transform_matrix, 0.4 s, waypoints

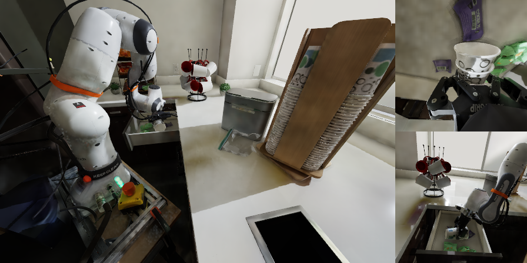R 485 302 -117, 15 32 -94, -90 43 0, 76. Camera -71 -508 412, 68 49 -55, 59 -81 1
matrix: -0.405 -0.902 0.146 0.485 -0.845 0.431 0.316 0.302 -0.348 0.005 -0.937 -0.117; gripper: 0.076

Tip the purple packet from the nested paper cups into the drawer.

matrix: -0.454 -0.890 0.036 0.504 -0.887 0.455 0.079 0.333 -0.087 0.004 -0.996 -0.094; gripper: 0.064
